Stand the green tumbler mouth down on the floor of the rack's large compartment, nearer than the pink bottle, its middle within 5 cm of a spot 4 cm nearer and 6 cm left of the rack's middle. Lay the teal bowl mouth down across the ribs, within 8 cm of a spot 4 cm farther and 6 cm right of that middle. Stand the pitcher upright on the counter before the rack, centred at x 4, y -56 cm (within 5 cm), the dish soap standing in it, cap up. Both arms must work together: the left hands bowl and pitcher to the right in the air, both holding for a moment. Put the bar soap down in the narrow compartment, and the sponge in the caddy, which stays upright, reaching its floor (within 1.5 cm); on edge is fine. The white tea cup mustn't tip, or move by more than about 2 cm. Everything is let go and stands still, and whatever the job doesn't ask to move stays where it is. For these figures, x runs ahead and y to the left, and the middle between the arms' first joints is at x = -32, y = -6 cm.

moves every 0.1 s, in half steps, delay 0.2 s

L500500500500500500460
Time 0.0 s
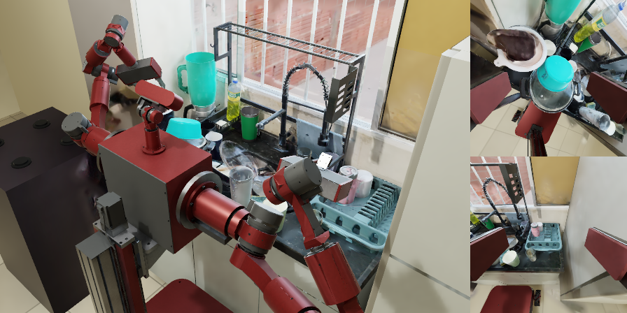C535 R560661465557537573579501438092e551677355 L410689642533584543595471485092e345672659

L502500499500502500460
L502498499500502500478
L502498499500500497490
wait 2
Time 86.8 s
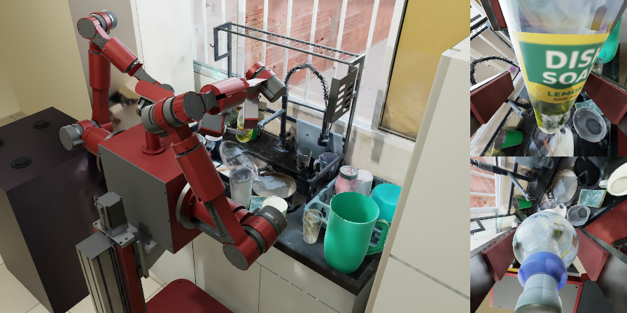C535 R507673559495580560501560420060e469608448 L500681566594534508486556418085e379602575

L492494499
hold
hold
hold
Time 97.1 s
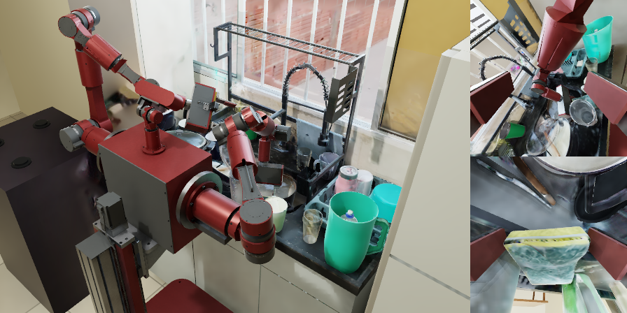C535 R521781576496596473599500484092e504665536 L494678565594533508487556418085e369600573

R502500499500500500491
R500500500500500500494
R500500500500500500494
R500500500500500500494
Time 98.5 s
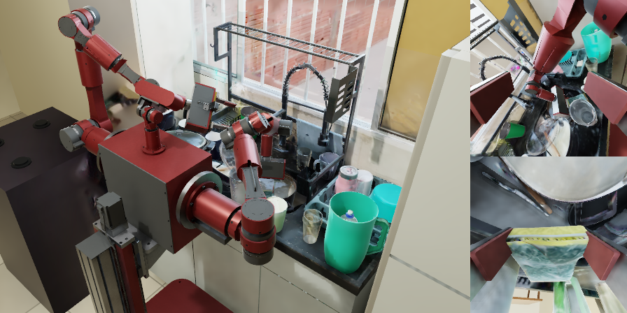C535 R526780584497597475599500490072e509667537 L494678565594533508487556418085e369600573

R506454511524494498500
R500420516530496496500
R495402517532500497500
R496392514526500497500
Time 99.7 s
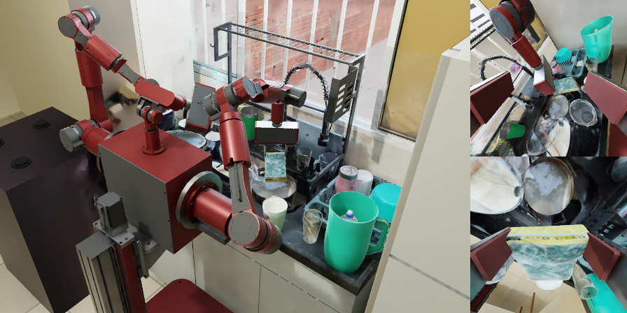C535 R535730584502599511600499493072e499629513 L494678565594533508487556418085e369600573

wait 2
R503492500501504502500e503498500
R511472504504518507500e502494496
R519442508507536512500e499490493
R524414514513550515500e496484485
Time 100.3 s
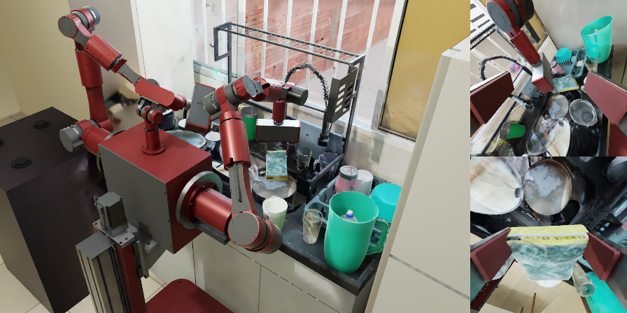C535 R535728583500599512599502488072e499627511 L494678565594533508487556418085e369600573

R525388518518556522500e495480481
R521370522522558526500e494480479
R518352522526558528500e491478479
R514342520527554530500e489480478
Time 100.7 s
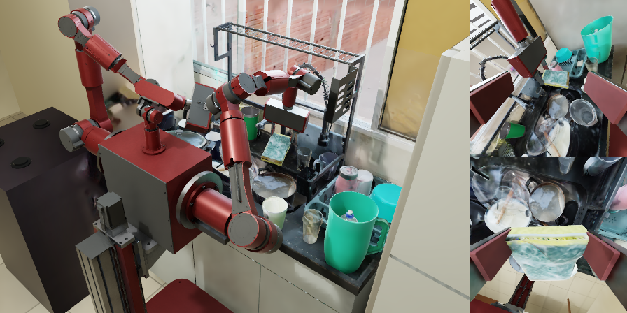C535 R540706587492596526584521450072e498624508 L494678565594533508487556418085e369600573

R505344516527546530500e492482481
R503354510526538528500e493484482
R497370505523528525500e493488485
R494400499517518517500e494490489
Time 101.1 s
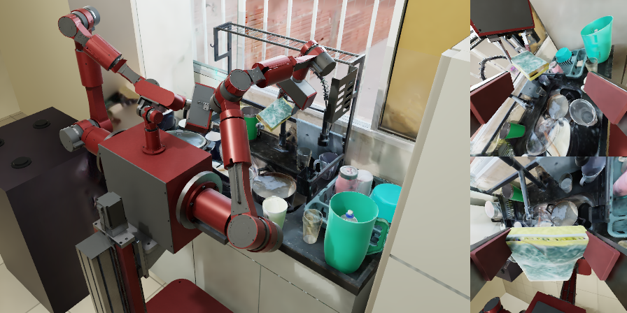C535 R542669591483585551551551431072e496620504 L494678565594533508487556418085e369600573

R496442498510510510500e496494493
R497478500504504505500e500498497
R500496500
hold
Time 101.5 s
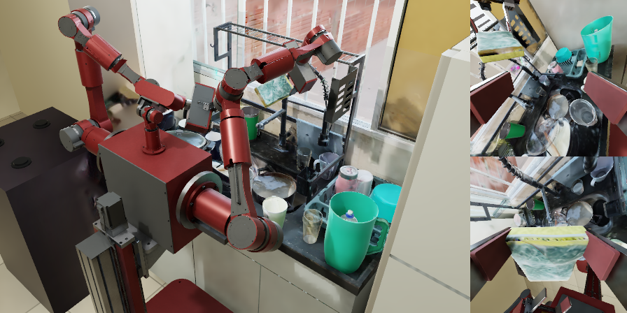C535 R541658591481580557543559432072e495619502 L494678565594533508487556418085e369600573

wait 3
L503500503490498503500e497500513
L509500511467494507500e498504548
L518496519438492509500e498512595
L527486527412492510500e498526633
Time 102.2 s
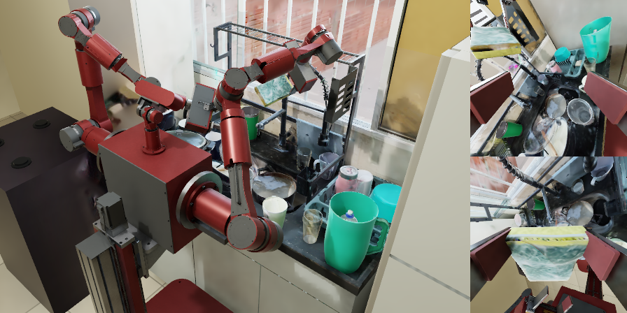C535 R541658591481580557543559432072e495619502 L495679566593537506487547413085e369601580

L533470537398492508500e496544653
L539450554393492502500e493560658
L542430574392492495500e489572648
L534430596406492489500e486574625
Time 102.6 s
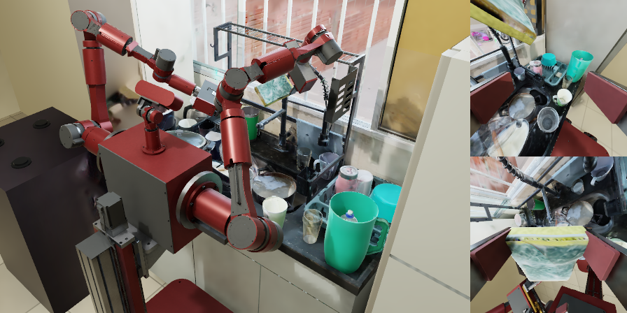C535 R541658591481580557543559432072e495619502 L502672573591537483491476403085e367609606

L524440596426492488500e485564595
L516464570455494493500e490542557
L506488529485498497500e496516521
L501498504
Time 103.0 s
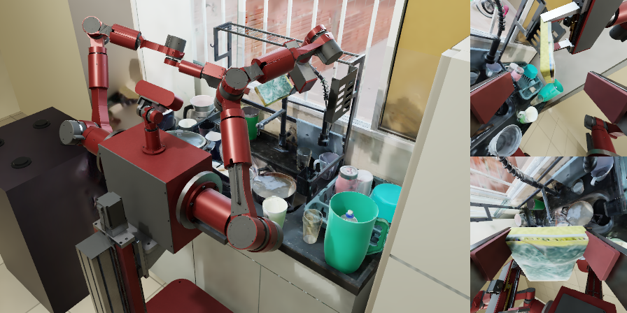C535 R541658591481580557543559432072e495619502 L508660592594518472492430429085e365620627

hold
hold
hold
L536506491500498500500e538512508
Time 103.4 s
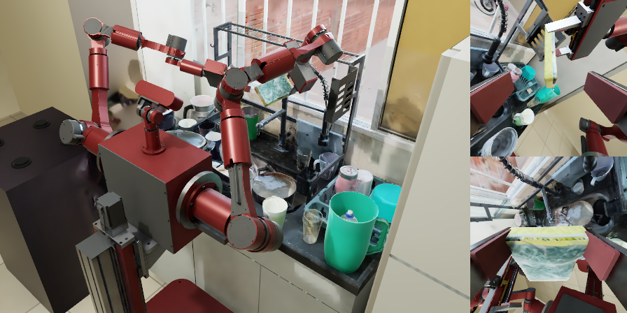C535 R541658591481580557543559432072e495619502 L508660592594517471492429430085e369623629

L606518465e611528510
L614524453497500503500e623534505
L557520469e565520501
L511510491
hold
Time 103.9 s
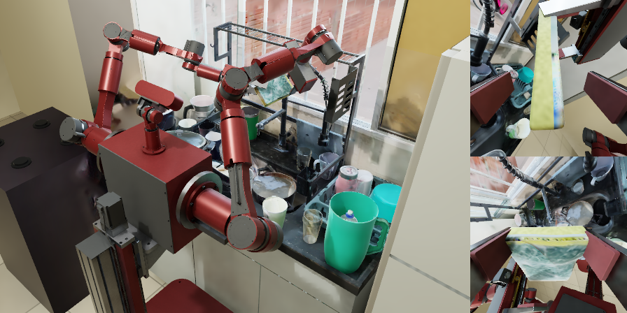C535 R541658591481580557543559432072e495619502 L525663585594517472492428431085e383627630

hold
hold
L500500500500500500460
L500500500500500500460
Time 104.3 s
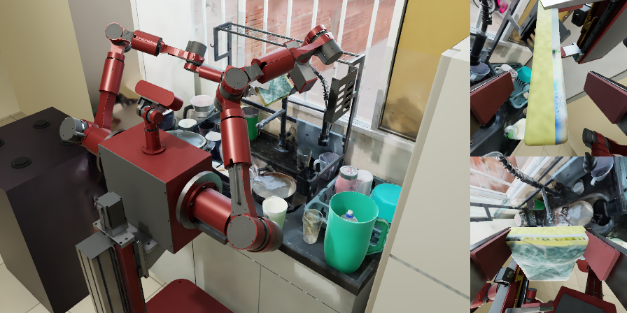C535 R541658591481580557543559432072e495619502 L525663585594518472492428431073e384627630

L500500500500500500460
L500500500500500500460
L500500500500500500478
L500500500500500500493
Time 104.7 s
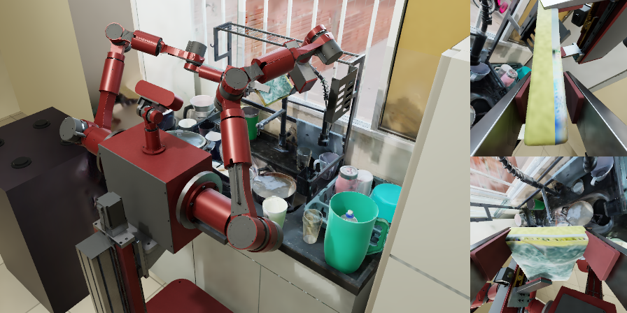C535 R541658591481580557543559432072e495619502 L525663585594518472493428431016e384627630

hold
hold
hold
hold
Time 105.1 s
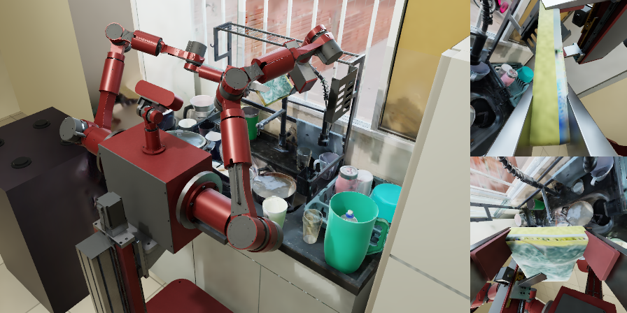C535 R541658591481580557543559432071e495619502 L525663585594518472493428431012e384627630

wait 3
R500500500500500500521
R500500500500500500522
R500500500500500500507
hold
hold
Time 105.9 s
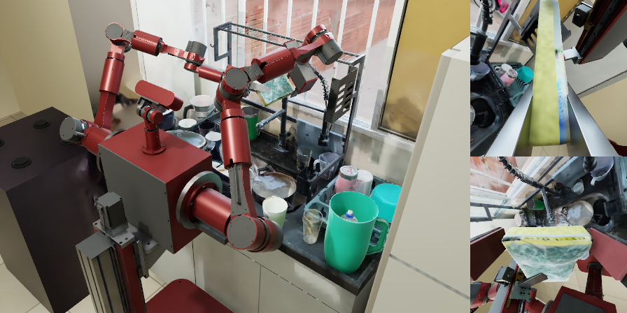C535 R541658591481580557543559432093e496618501 L525663585594518472493428431012e384627630

hold
R507468477
R515436455
R513454469
R504488492
hold
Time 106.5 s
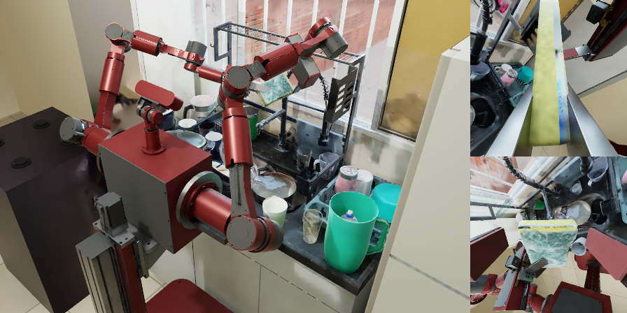C535 R543650585481580558543559432093e497616499 L525663585594518472493428431012e384627630

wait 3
L503516526505494503500e499498498
L509564593519478513500e501494494
L502616676533458527500e504492492
L472656745543444543500e503488487
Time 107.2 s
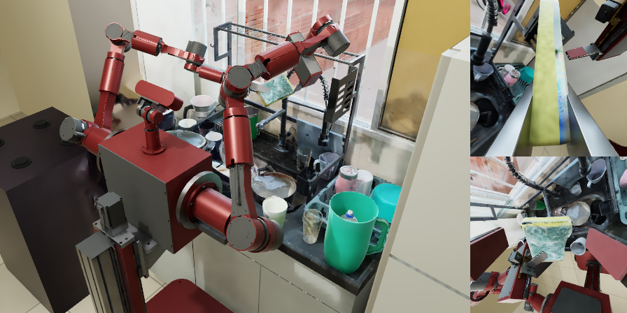C535 R543650585481580557543559432093e498615499 L526669594595523480501433426012e384626629

L422672783548440556500e504488486
L366664788548442564500e504488489
L409590660522466536500e501494494
L388572641520470538500e501494494
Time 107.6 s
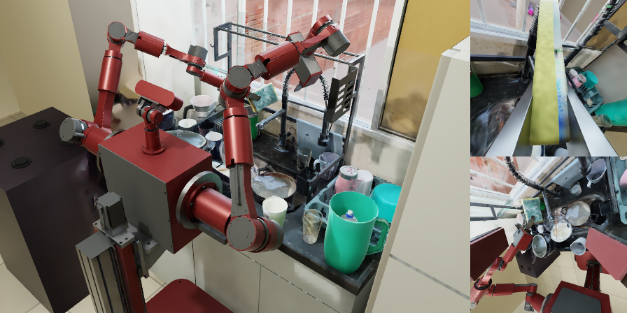C535 R543650585481580557543559432093e498615499 L510704652576557532554473421012e385624627

L330588678526462557500e502492493
L329570648519464552500e501494494
L389538583508478532500e500496497
L459512529503492513500e500498500
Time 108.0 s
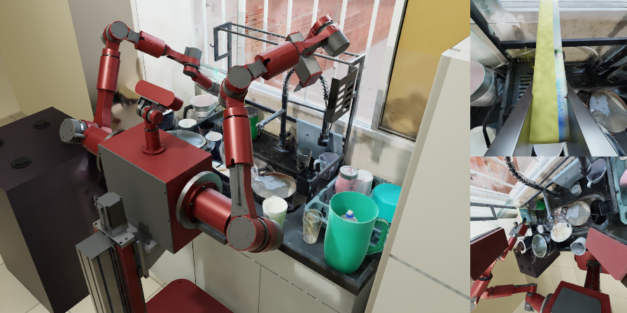C535 R543650585481580557543559432093e498615499 L478721685540571558576509436012e386623626

L493502504
hold
hold
hold
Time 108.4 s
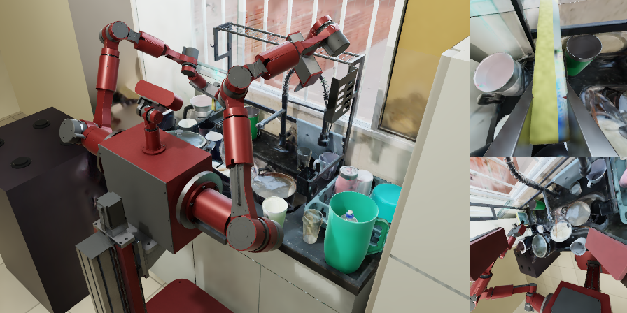C535 R543650585481580557543559432093e498615499 L475722686537572559577512437012e387624626

L507526512e522512505
L522590534502498499500e571540511
L528638537500500500500e605564515
L519624520498504504500e587558512
L506554508e537528504
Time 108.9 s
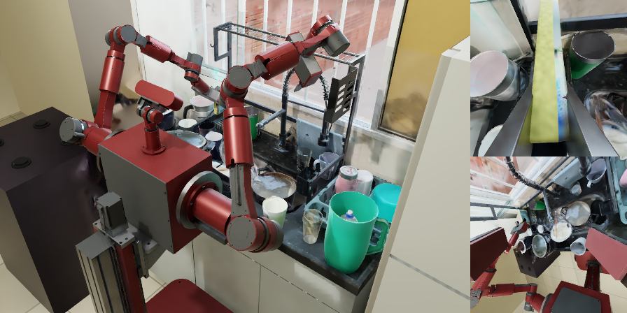C535 R543650585481580557543559432093e498615499 L479737692537571560578511438012e395628627

L503512500
hold
hold
hold
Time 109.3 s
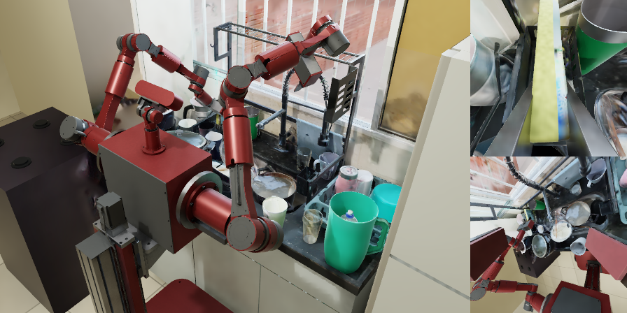C535 R543650585481580557543559432093e498615499 L480745693537572559577512438012e403634628

L500500500500500500531
L500500500500500500531
L500500500500500500510
hold
hold
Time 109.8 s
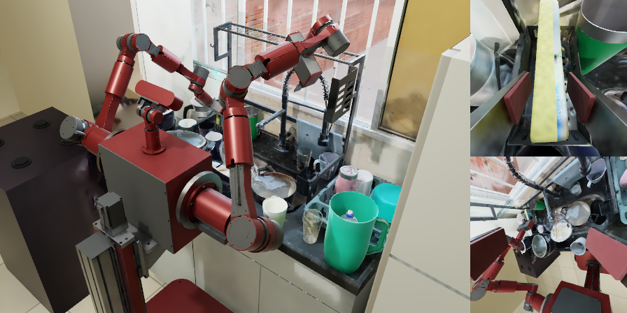C535 R543650585481580557543559432093e498615499 L480745693537572559577512438043e401632627

hold
L485466481
L471432464
L468418461
L467418460
L482452478
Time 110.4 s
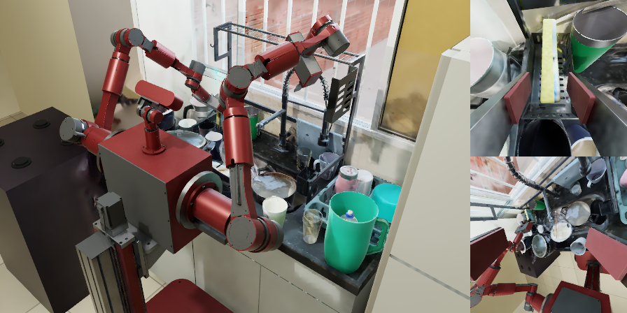C535 R543650585481580557543559432093e498615499 L475734687537572559577512437043e396627625

L497486497
hold
hold
L550502498503510497500e517518515
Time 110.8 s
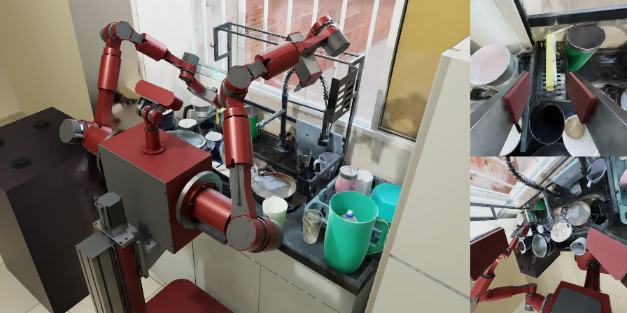C535 R543650585481580557543559432093e498615499 L473727684538572559577511437043e392624624

L655510487507532489500e553562542
L719516471506544482500e572598560
L670518467502532483500e558586548
L573512482499512493500e525542521
L511508494
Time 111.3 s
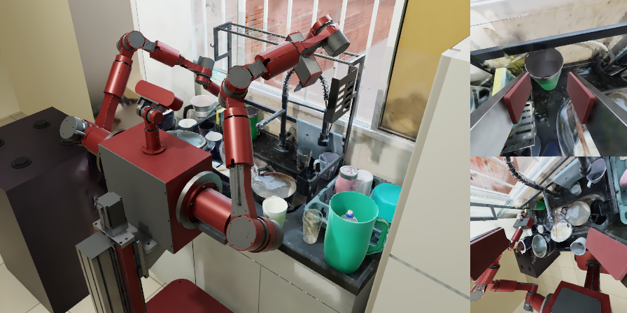C535 R543650585481580557543559432093e498615499 L509730679558564550560507420043e400635631

hold
hold
hold
L515518516e513520510
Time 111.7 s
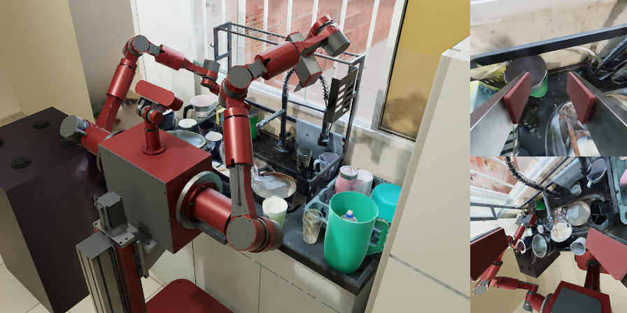C535 R543650585481580557543559432093e498615499 L510730679558564550560507420043e404641634

L545558546e538570531
L560590564e551608541
L546586550e542594530
L518544519e519542513
L503514500
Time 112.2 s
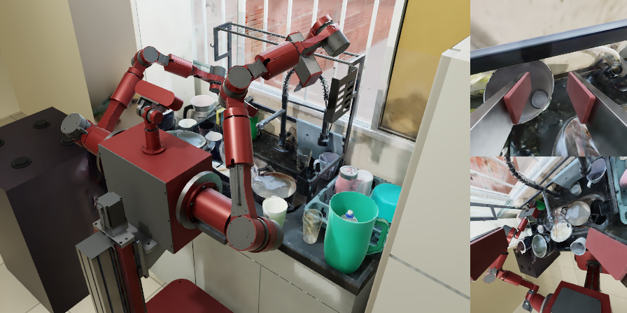C535 R543650585481580557543559432093e498615499 L519744690558565550560508421043e409652638

hold
hold
hold
L500500500502500499460
L500500500502500499460
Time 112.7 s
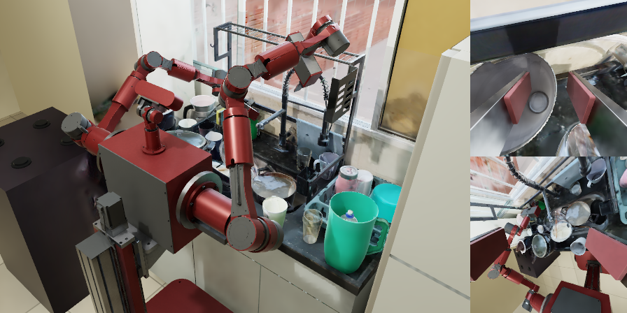C535 R543650585481580557543559432093e498615499 L520745691558565550560507421043e411657639

L500498500500502500482
L500500500499500498492
L500500500500500500492
L500500500500500500492
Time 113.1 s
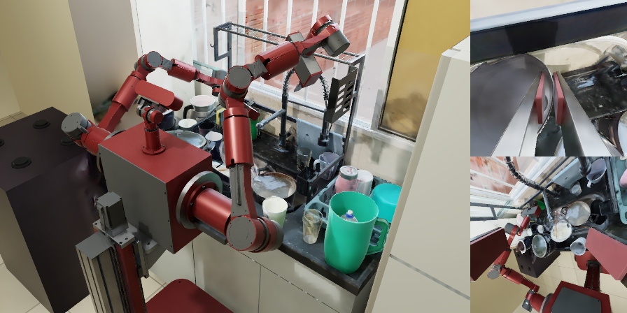C535 R543650585481580557543559432093e498615499 L520745690559564550560507420009e411656639

L498496491
L499492486
L493492482
L488494479
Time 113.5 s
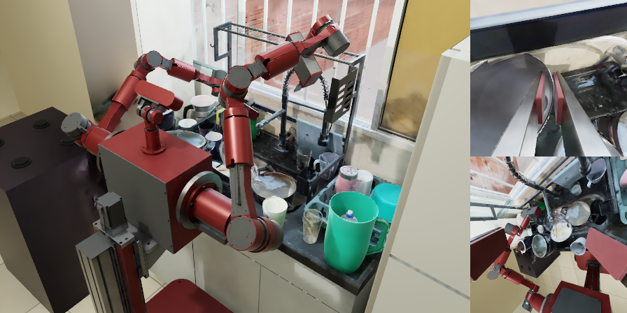C535 R543650585481580557543559432093e498615499 L520745689558564550561506421009e411654638

L488492476
L485494476
L489494480
L487478477
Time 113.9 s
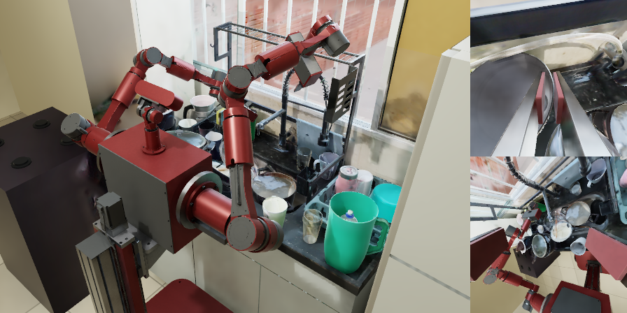C535 R543650585481580557543559432093e498615499 L516744684558564550561506421009e411649634

L480462470
L474430465
L470406463
L467398460
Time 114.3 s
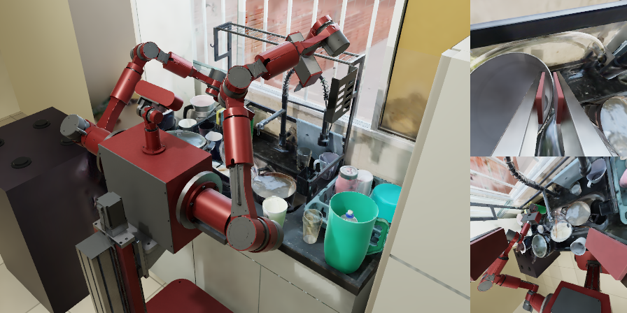C535 R543650585481580557543559432093e498615499 L513736677559565549560506420009e407640630

L466396458
L464402459
L464398459
L466402458
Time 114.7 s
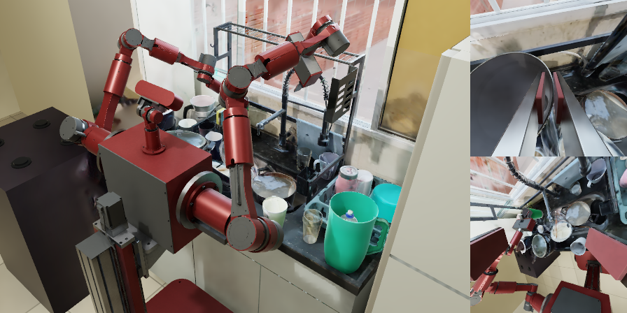C535 R543650585481580557543559432093e498615499 L504713667558564549560507420009e393626625

L466398458
L478440476
L495482494
hold
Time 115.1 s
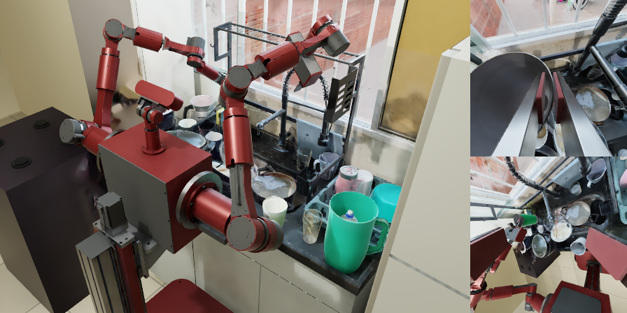C535 R543650585481580557543559432093e498615499 L499697661559564550560506421009e383620623

hold
hold
hold
L502502490496500498492e498500501
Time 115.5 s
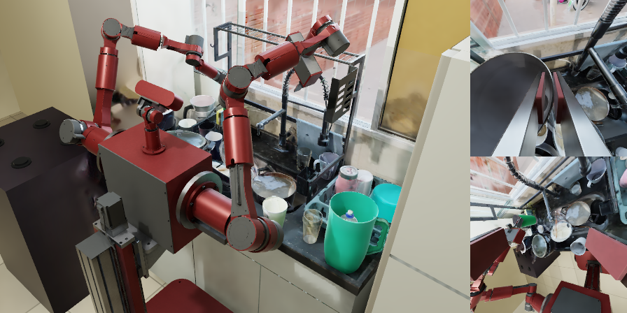C535 R543650585481580557543559432093e498615499 L499697661558564550561506421009e382620622

L509512464484500493492e498502501
L519522428469498484492e497502503
L524528393454496478492e497502505
L525528366439494475492e497504505
L524522343425488471492e495504507
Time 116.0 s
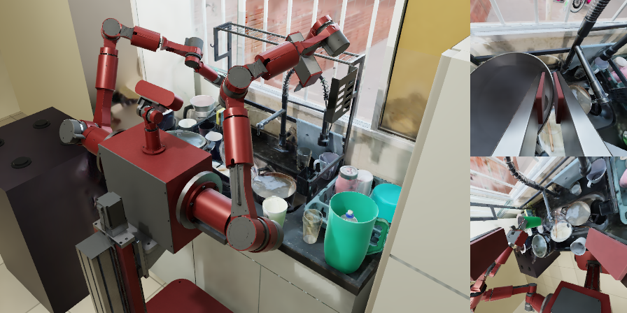C535 R543650585481580557543559432093e498615499 L503702642566568532561477424009e382620623

L518510336418482472493e495504507
L513496332410480475493e494504508
L503482340405476479492e494504508
L498470352400470481493e492504509
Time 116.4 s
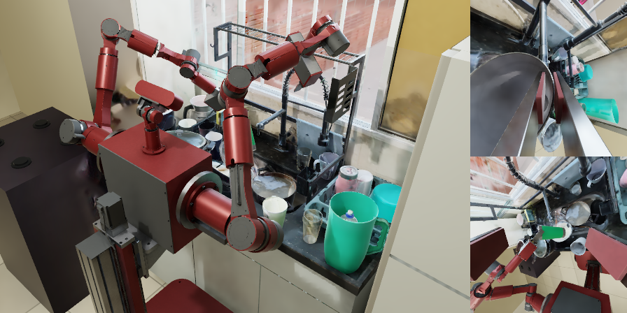C535 R543650585481580557543559432093e498615499 L506703607578563499559427467009e380621624

L492464373402468487493e494506508
L486460398404466493493e494504508
L485458422408464495493e494504508
L483466444418466500493e495504507
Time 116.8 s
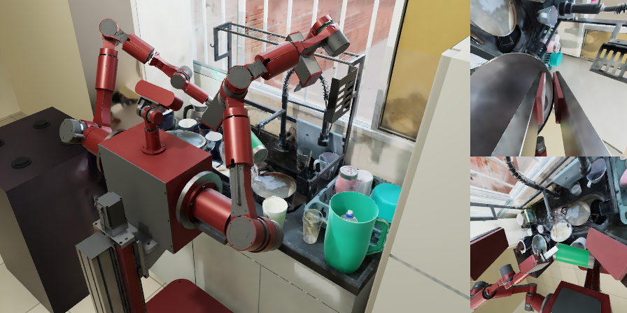C535 R543650585481580557543559432093e498615499 L504695581586547479551424540009e379622626

L484472464424466502493e495504507
L484482480437470502493e495504507
L486488489450476502493e497504505
L489492496463482502493e497502503
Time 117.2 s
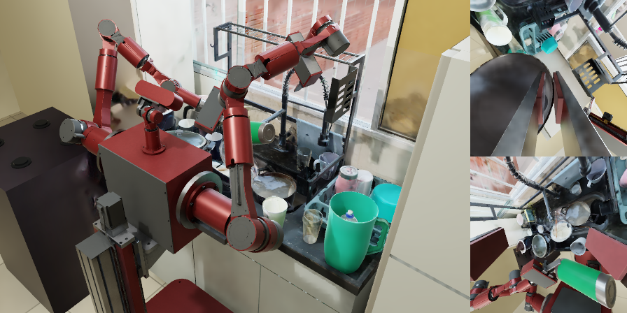C535 R543650585481580557543559432093e498615499 L501690573591536479536458583009e378623627

L493496498478490502493e497502503
L497498500493496501493e498502501
hold
hold
